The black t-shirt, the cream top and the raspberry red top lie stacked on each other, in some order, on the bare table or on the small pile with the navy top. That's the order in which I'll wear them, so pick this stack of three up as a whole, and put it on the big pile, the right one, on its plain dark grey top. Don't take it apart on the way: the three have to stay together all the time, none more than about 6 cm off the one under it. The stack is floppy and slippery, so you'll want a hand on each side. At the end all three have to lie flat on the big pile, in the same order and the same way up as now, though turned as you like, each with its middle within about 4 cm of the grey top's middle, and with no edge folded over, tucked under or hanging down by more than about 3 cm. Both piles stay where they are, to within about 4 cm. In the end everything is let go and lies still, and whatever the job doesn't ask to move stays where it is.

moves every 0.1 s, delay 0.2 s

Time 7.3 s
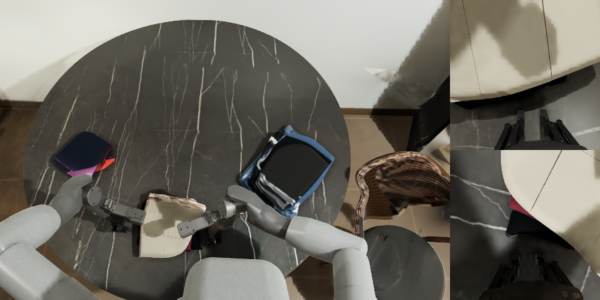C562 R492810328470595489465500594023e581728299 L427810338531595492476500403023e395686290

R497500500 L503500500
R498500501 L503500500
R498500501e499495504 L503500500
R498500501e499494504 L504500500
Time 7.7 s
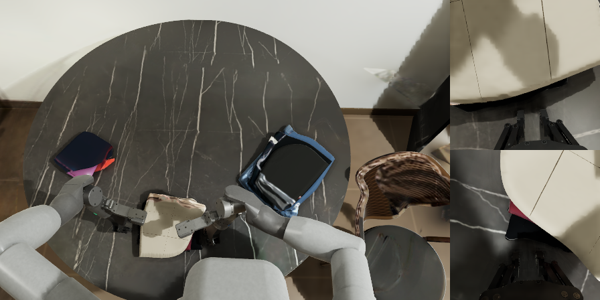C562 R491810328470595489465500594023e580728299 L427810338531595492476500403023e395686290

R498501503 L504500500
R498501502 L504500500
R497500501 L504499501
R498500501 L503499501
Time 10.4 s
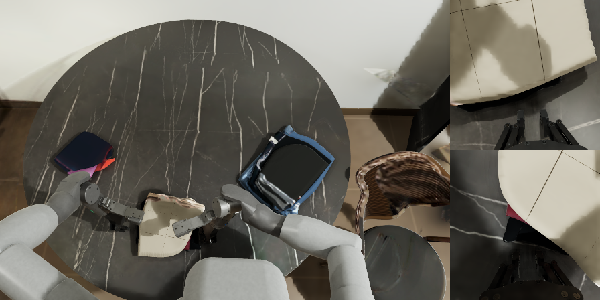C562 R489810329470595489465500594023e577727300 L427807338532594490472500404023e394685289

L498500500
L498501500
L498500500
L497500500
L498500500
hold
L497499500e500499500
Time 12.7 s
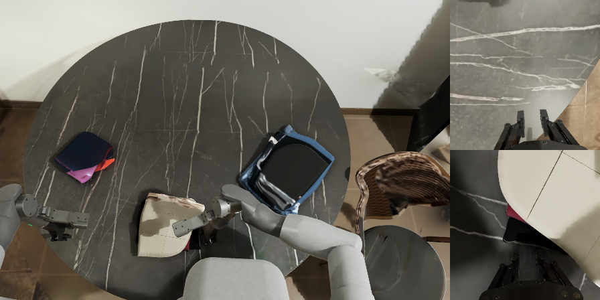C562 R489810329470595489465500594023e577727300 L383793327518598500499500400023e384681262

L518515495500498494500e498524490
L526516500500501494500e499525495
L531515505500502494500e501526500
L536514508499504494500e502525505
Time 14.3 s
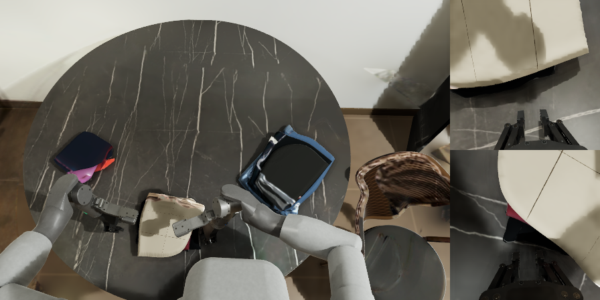C562 R489810329470595489465500594023e577727300 L423804337532594491476499403023e388706271

L503499502e501499502
hold
hold
hold
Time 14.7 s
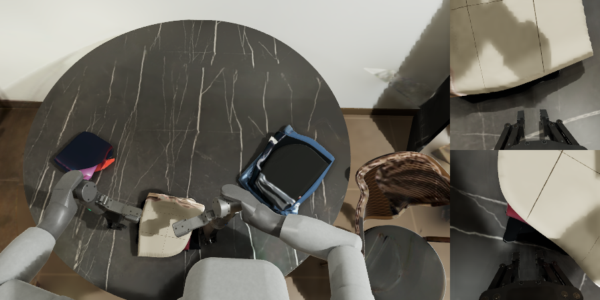C562 R489810329470595489465500594023e577727300 L425804339531595491473500404023e388706273

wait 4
L500501500
L501502500
L502503499
L502503499
L501504499
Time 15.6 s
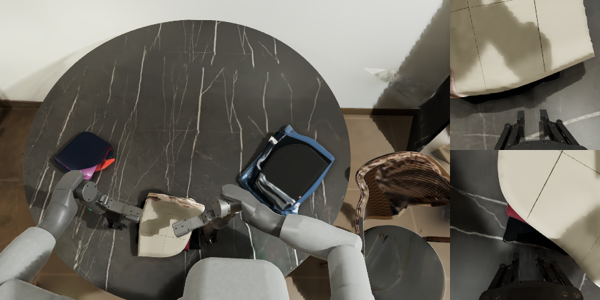C562 R489810329470595489465500594023e577727300 L425804339531595492473500404023e388706273

L501504499
L501504499
L501503499
L501502499e500495503
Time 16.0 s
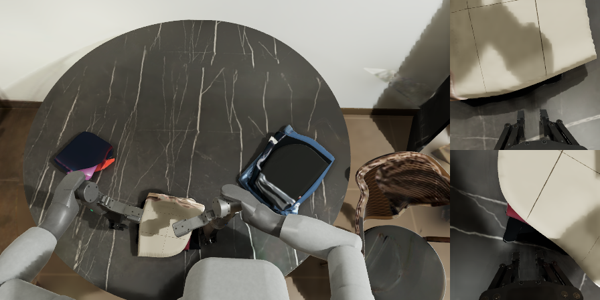C562 R489810329470595489465500594023e577727300 L426805339531595491473500404023e389707273

L500503499e500495504
L499502500
L499503500
L500503500
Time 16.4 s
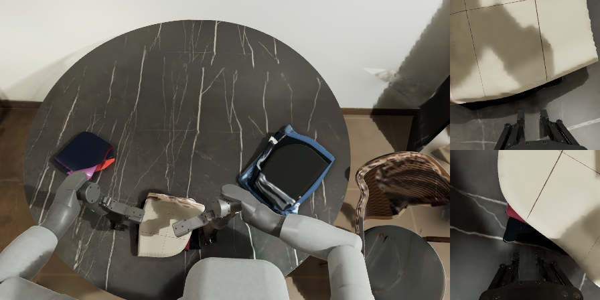C562 R489810329470595489465500594023e577727300 L427806339531595491473500404023e389706274

L501503499
L501504499
L500504499
L500504499
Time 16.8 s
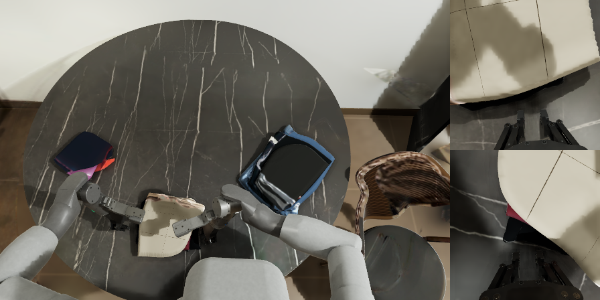C562 R489810329470595489465500594023e577727300 L427807339531595492473500404023e389706275

L500504499
L500504499
L500504499
L500503499
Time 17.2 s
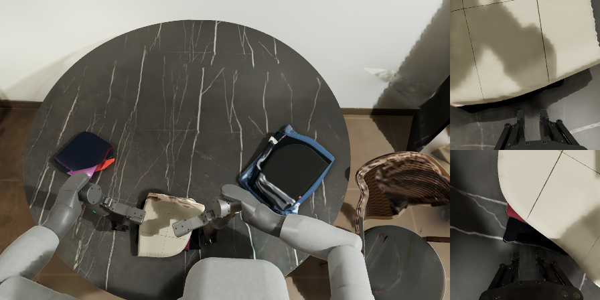C562 R489810329470595489465500594023e577727300 L427808339531595492473500404023e389706275

L500503499e501496504
L499504500e501496504
L498503501
L500503500
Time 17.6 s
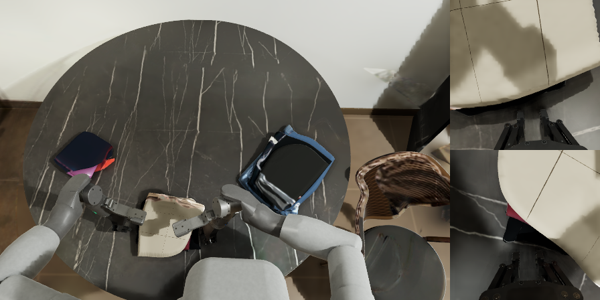C562 R489810329470595489465500594023e577727300 L427809338531595491473500404023e389706276

L500503500
L500502500
L500503499
L499504499
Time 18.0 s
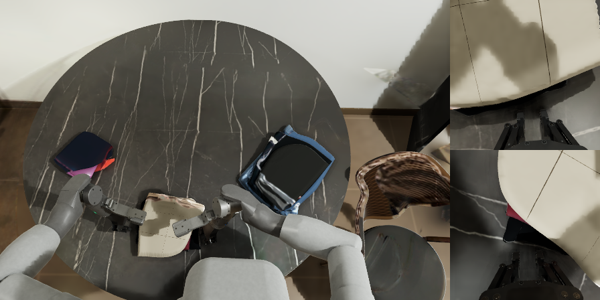C562 R489810329470595489465500594023e577727300 L427810339531595491473500404023e389706276

L499503499
L500500500
hold
L500499500
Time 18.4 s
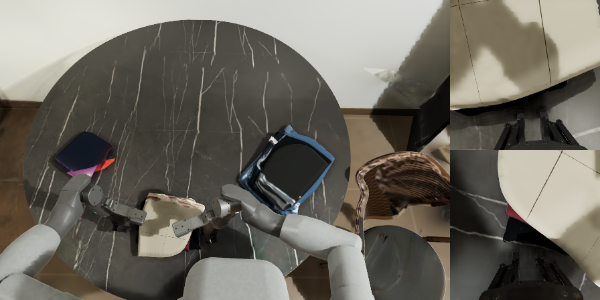C562 R489810329470595489465500594023e577727300 L427810339532594492473500404022e390706276

hold
L501499499
L502499498
L501499498500501499500
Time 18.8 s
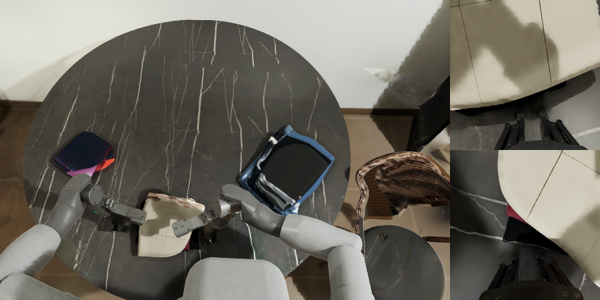C562 R489810329470595489465500594023e577727300 L428810339531595491473500404022e390706276

hold
L500500500
L501500500
L501500499
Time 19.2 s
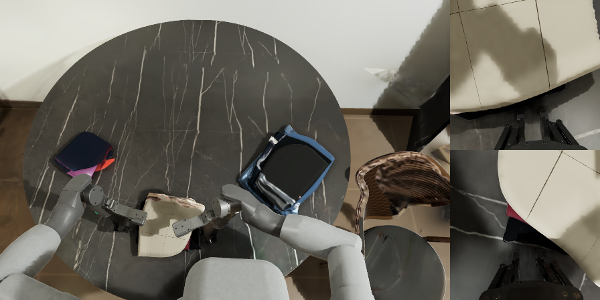C562 R489810329470595489465500594023e577727300 L428810338532594491472500404022e390706276

L502500499
L502500499
L503500499
L503500499
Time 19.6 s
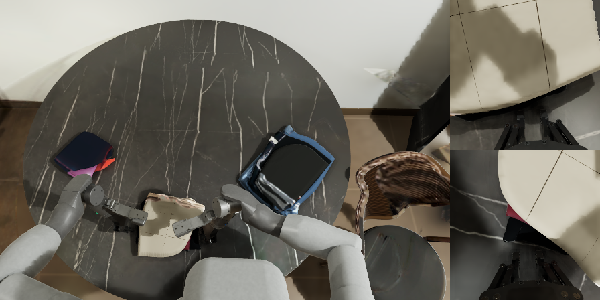C562 R489810329470595489465500594023e577727300 L429809338532594491472500404022e390706276

L503500499
L503500499
L500500500
hold
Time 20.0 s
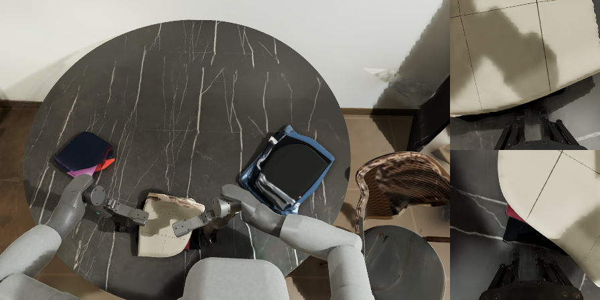C562 R489810329470595489465500594023e577727300 L429809338532594491473500404022e390706276

hold
hold
hold
R498500501 L502500499
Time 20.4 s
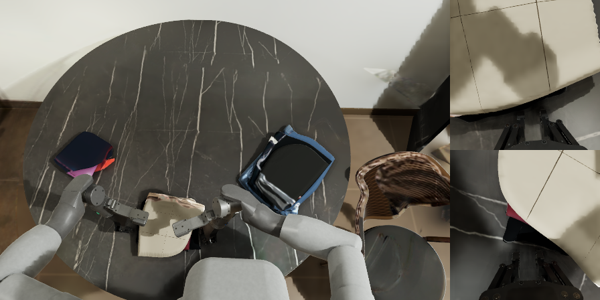C562 R489810329470595489465500594023e577727300 L429809338532594491472500404022e390706276

R496500501 L503501499500499501500
R496500501 L503500499
R497498500503501504500 L504498499503501497500
R497496500507501507500 L504497500506501494500
R497495499509502509500 L505497499508500491500
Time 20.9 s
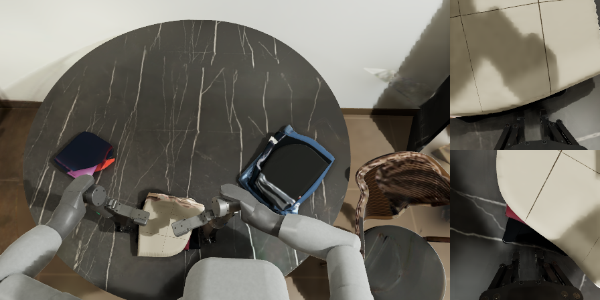C562 R488810329469595490466499594023e578727300 L429810338531595492473501404022e389706276

R496495499509502509500 L504496498510500491500
R496495498510502510500 L504497497510500490500
R496495498511502511500 L503497497511499490500
R497497497511502511500 L500499497511498490500
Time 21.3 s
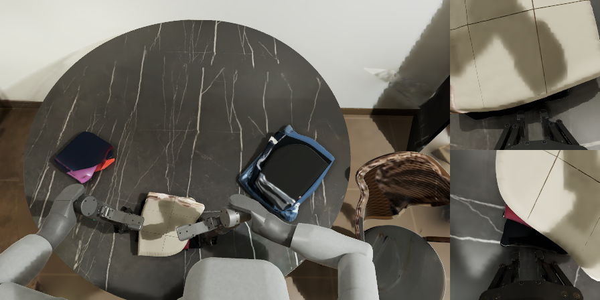C562 R487809330458591503470483594023e586731295 L431808339543590505474517405022e387703270

R498498498511503511500 L500499495511498490500
R498498498511503511500 L500500496511498491500
R498499497511504511500 L500500496511497491500
R499500497506502506500 L500501496506498495500
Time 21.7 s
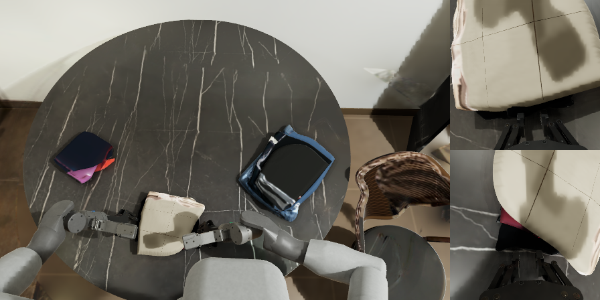C562 R485807331445581520478463590023e594735287 L433806339556580521481538409022e385700264

R500501495 L498502495
hold
hold
hold
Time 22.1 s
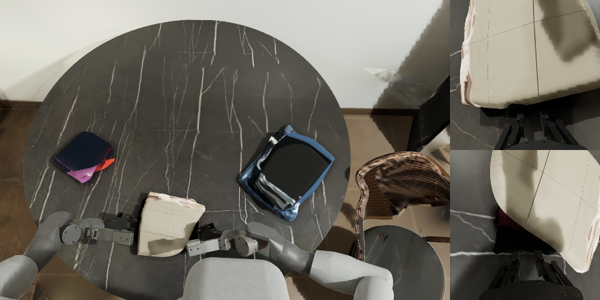C562 R485807330440575527483455588023e598738282 L433806339560575529485545412022e384699262

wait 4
R503500500499500497500 L497500500498500502500
R505501499497500495500 L494501501496499504500
R504499499497500495500 L493499504497499504500
R503499499497500496500 L494498504497499504500
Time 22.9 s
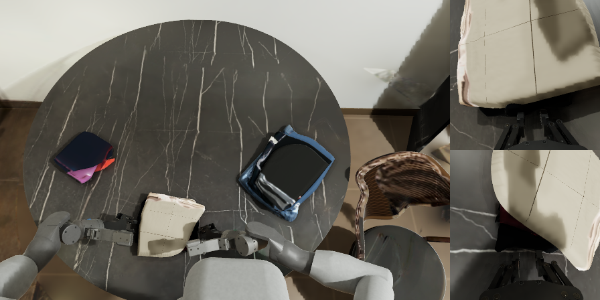C562 R486807329441576526482456588023e598738282 L432807338559576527484544411022e384699262

R502499499497500496500 L494498504497498504500
R501500499498500498500 L497498504
R501500500498500497500 L497498503498499502500
R503501499496501496500 L496499503497499504500
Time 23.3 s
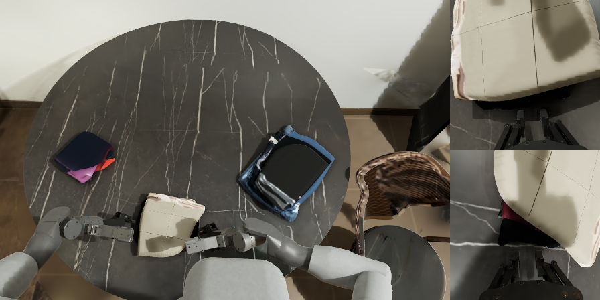C562 R488807329447581523479461590023e596736285 L429807338554581524483537409022e384699263

R503500500497501496500 L496498504497499504500
R503501500497500496500 L498499504498499503500
R502501500497500496500 L498499504498499503500
R502501501498500496500 L499499503498499503500
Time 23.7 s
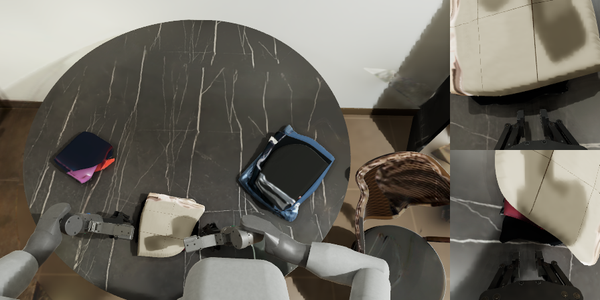C562 R489807328451585519478466591023e595735287 L427807338549585520483532407022e384699263

R502501500498500497500 L500498503498499502500
R501502500494501492500 L501500502494498506500
R501503500491501487500 L501501502491497510500
R497500503492500488500 L505499504491498510500
